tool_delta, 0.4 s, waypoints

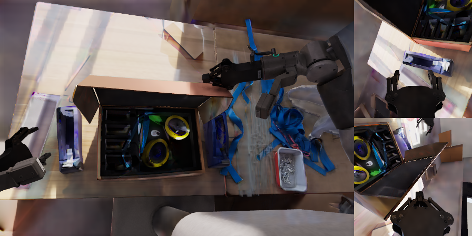R 186 501 278, -86 50 -1, -49 -84 24, 0. L -222 649 120, 41 64 65, 36 54 -76, 70. Camera 856, 21 93 31, 98 -22 0

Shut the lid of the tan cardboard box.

R570425527502494512500 L500500500500500500501
